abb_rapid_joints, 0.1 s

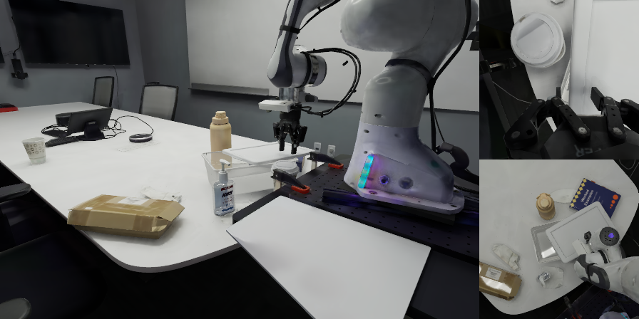R joints -37 17 7 -154 0 168 71, 336 -181 148, -3 7 -100, 98 -21 -5, 54. Camera -113 623 431, 61 -72 -33, -76 -64 0
MoveAbsJ [-37.0,16.8,6.5,-154.2,-0.4,168.4,70.5], vmax, fine, tool0;
g_MoveTo 54.2;

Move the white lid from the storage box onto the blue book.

MoveAbsJ [-37.4,20.2,6.3,-153.1,-0.5,171.9,69.9], vmax, fine, tool0;
g_MoveTo 54.0;
